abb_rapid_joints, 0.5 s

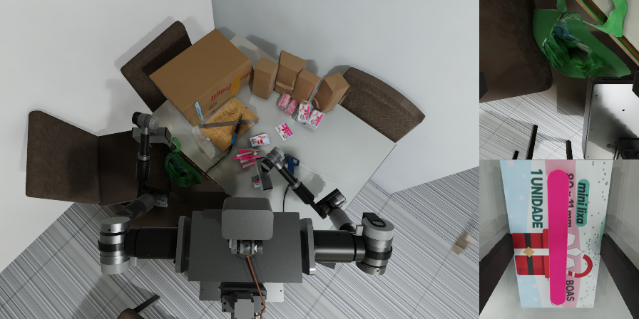R joints 124 -90 -132 -96 25 121 -53, 304 -93 22, -1 -1 -100, 97 23 -1, 48. L joints -110 -88 102 -112 -10 132 -17, 458 415 113, -1 -2 -100, 2 -100 2, 82. Camera 9 15 1354, 29 0 -96, 2 -100 0
T_ROB_R: MoveAbsJ [123.8,-90.4,-131.8,-96.0,25.2,120.7,-53.5], vmax, fine, tool0;
T_ROB_R: g_MoveTo 48.3;
T_ROB_L: MoveAbsJ [-110.4,-87.8,101.6,-112.2,-9.7,132.1,-17.4], vmax, fine, tool0;
T_ROB_L: g_MoveTo 81.8;

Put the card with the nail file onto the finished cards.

T_ROB_R: MoveAbsJ [125.3,-91.3,-130.0,-97.3,25.4,123.9,-52.2], vmax, fine, tool0;
T_ROB_R: g_MoveTo 42.9;
